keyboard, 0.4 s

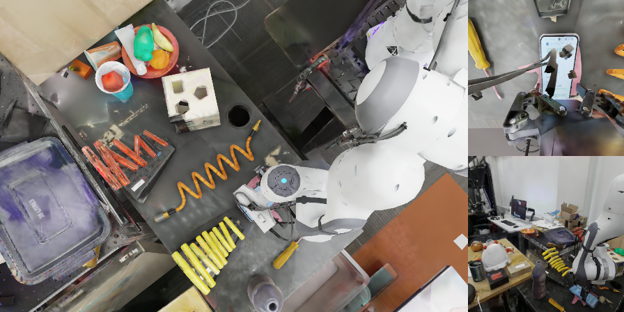R 115 1165 83, 1 100 1, -62 0 78, 84. Camera 1186, 0 99 16, 100 0 0

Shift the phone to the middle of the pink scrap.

-
